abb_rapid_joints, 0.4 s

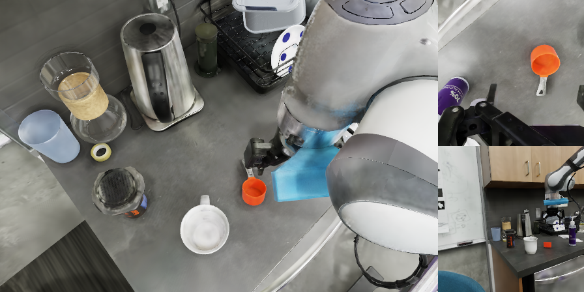R joints 11 -13 3 -137 0 124 50, 447 105 170, -1 -1 -100, 59 81 -1, 88. Camera 379 322 643, 34 -30 -89, -66 -75 0
MoveAbsJ [10.7,-13.3,2.7,-137.5,0.0,124.1,49.8], vmax, fine, tool0;
g_MoveTo 88.2;

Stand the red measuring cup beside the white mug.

Stop;
